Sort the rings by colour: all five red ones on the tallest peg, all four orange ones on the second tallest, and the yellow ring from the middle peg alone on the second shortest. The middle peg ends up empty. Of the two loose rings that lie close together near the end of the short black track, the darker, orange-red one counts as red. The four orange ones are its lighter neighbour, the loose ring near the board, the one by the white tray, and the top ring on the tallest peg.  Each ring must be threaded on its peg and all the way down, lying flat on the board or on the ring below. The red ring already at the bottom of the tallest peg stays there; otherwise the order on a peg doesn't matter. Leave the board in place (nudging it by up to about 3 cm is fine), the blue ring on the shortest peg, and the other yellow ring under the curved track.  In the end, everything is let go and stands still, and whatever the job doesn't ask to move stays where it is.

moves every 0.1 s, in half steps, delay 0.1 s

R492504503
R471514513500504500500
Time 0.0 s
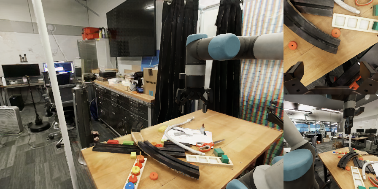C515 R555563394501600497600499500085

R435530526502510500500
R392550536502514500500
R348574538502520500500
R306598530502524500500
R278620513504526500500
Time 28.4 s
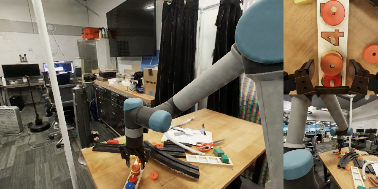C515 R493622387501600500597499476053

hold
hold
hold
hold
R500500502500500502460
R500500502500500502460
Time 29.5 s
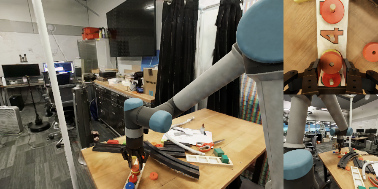C515 R493622386500600500597500476033

R500500502500500500467
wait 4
R500488500
R500476500
R500464500
R498456500
R498456500
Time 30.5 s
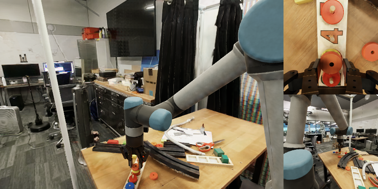C515 R493620387500600499597499476033

R498466500
R500476500
R500486500
R500492500
R500494500
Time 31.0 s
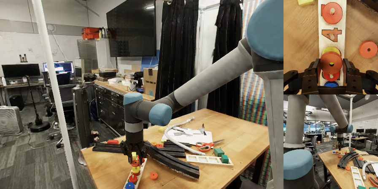C515 R493616387501600499597499476033

R498496500
R498496500
hold
hold
hold
hold
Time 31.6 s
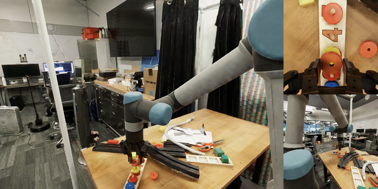C515 R493616387500600500597500476033

hold
R506500519
R517498554
R523498573
R522498564
R518502548
R511504527
R507506515
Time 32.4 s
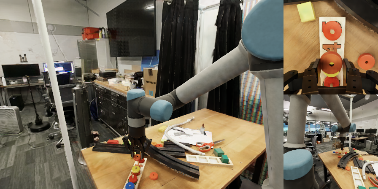C515 R495614395500600500597500476033

R505506507
R504506504
R502506502
R502504500
hold
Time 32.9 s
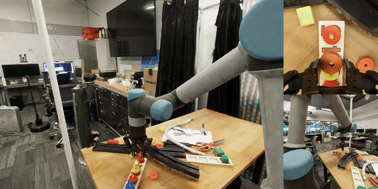C515 R496615396500600500597500476033

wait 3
R500504500
R500510500
R500512500
R500512500
R500512498
R502512498
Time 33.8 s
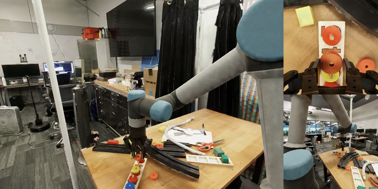C515 R496616396500600500597500476033

R502512498
R502512498
R502512498
R502512498
R502512498
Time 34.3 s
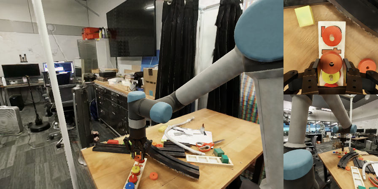C515 R495618396500600500597500476033

R502512498
R502516498
R502520498
R502522498
R502524498
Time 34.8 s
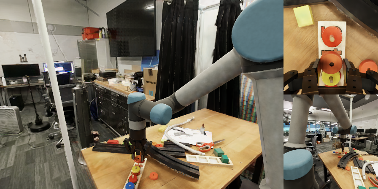C515 R495619396500600500597500476033

R500522498
R500522498
R500520498
R502518498
R502518498
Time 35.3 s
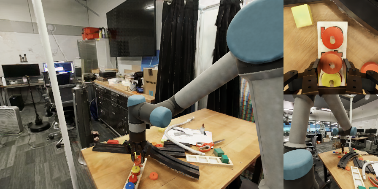C515 R495622397500600500597500476033

R502516498
R502514498
R502514498
R502512498
R502512498
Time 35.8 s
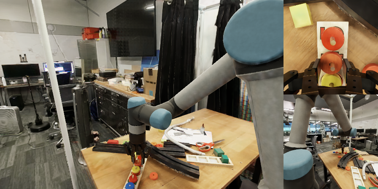C515 R495624397500600500597500476033

R502512498
R502512498
R502512498
R502512498
R502512498
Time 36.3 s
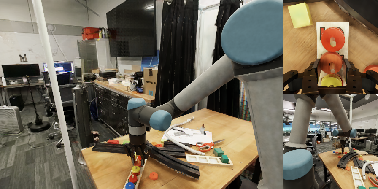C515 R495625397500600500597500476033

R502510498
R502510498
R502510496
R502508496
R502506496
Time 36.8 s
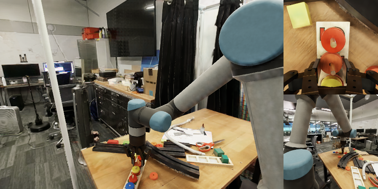C515 R495627397500600500597500476033

R502504498
R502504498
hold
hold
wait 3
R500498500500500500520
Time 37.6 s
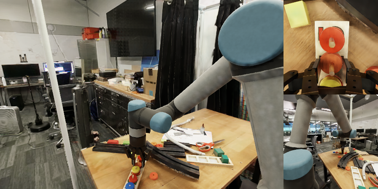C515 R496627396500600500597500476033

R498498500500500500520
R498498500500500500520
R498498500500500500520
R498498500500500500520
R498498500502500500508
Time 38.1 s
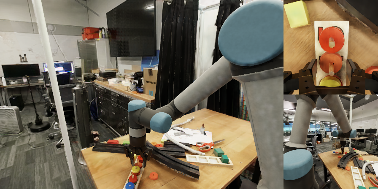C515 R496627396500600499597500476053

hold
hold
hold
R486500460
R467502384
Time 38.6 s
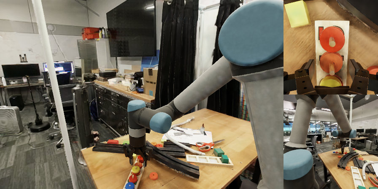C515 R495627396500600500597500476053

R461502346
R469502362
R479500400
R491500443
R497500472
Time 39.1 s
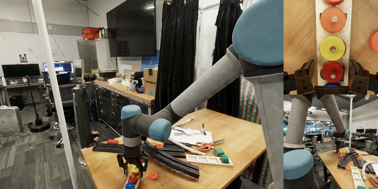C515 R490628378500600500597500476053

R501500486
R503498494
R502498496
hold
hold
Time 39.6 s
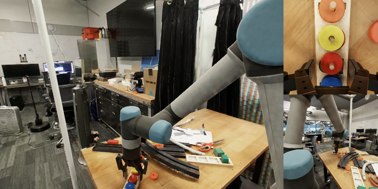C515 R490627377500600501597500476053

hold
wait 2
R500502502498500500460
R500502502498500500460
R500502502498500500460
hold
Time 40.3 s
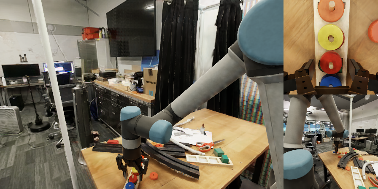C515 R491627376500600500597500476046

R500500502500500500460
R498500502500500500467
R498500502500500500467
R498500500500500500467
hold
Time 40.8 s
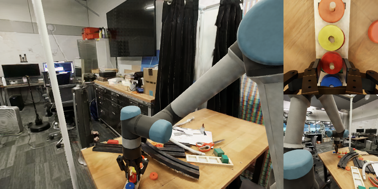C515 R490627377500600500597500476033

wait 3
R500488500
R500476500
R500464500
R500454500
R500450500
R498446502
R498446502
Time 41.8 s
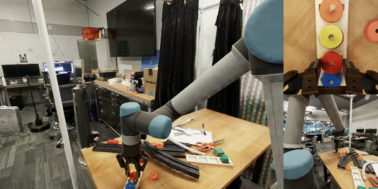C515 R490622377501600499597499476033

R498450502
R498462502
R500474500
R500482500
R500488500
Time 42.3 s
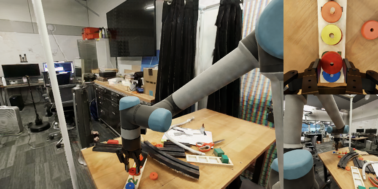C515 R490617377501600499597499476033

R500490500
R498492502
R498494502
R498496502
hold
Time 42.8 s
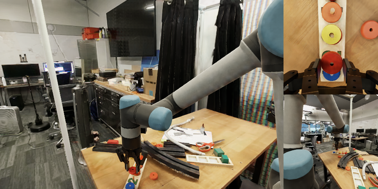C515 R490616377500600500597500476033

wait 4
R507496537
R525484617
R550474694
R562472713
R554480672
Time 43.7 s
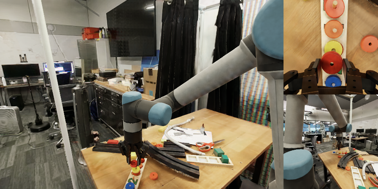C515 R493614391500600500597500476033

R541488614
R524496563
R513502529
R507504513
R505506507
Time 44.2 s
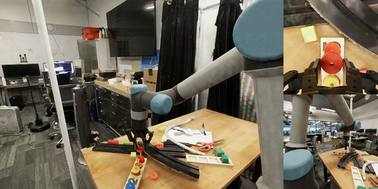C515 R498611405500600500597500475033

R504506502
R502504500
hold
hold
hold
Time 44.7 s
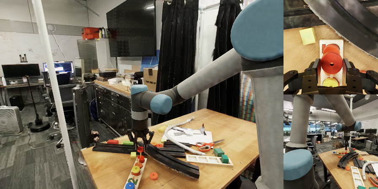C515 R498612406500600500597500476033

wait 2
R498504498
R500510498
R500510498
R500512498
R500512498
R500512498
R502512498
R502512496
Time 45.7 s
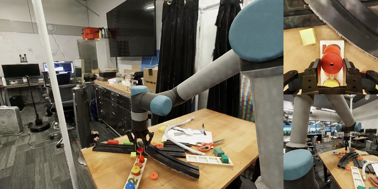C515 R498613406500600500597500476033

R502512496
R502512496
R502514496
R502514496
R502516498
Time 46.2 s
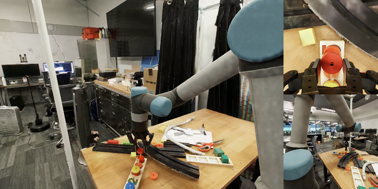C515 R498615406500600500597500476033

R502518498
R502520498
R502520498
R502520498
R502518498
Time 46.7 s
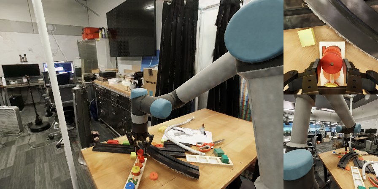C515 R498617406500600500597500476033

R502516498
R502516498
R502514498
R502514498
R502514498
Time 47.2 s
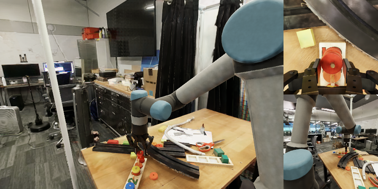C515 R498619406500600500597500476033

R502514498
R502512498
R502512498
R502512498
R502512498
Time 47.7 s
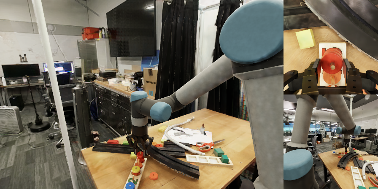C515 R498620406500600500597500476033

R502512498
R502512498
R502512498
R502510498
R502508498
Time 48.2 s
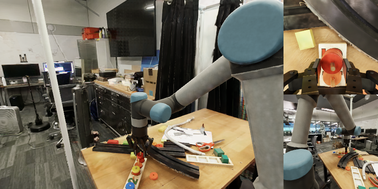C515 R498621407500600500597500476033

R502506498
R502504496
R502504496
R502502498
hold
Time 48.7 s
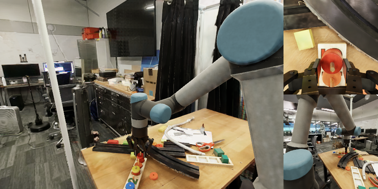C515 R498622406500600500597500476033

hold
hold
hold
R500500500500498500520
R500500500500498500520
R500500500500498500520
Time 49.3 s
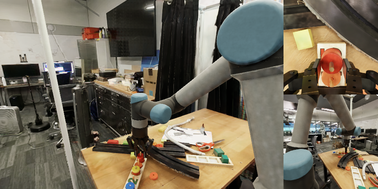C515 R498622406500600500597500476033

R500500500500498500520
R500500500500500500520
R500500500500500500508
hold
hold
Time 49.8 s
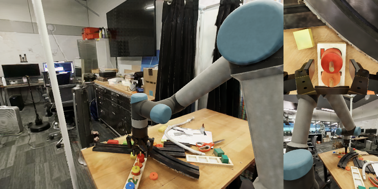C515 R498622406500600500597500476053

R488506461
R468518388
R460522350
R467518366
R477510403
R487504445
R493500473
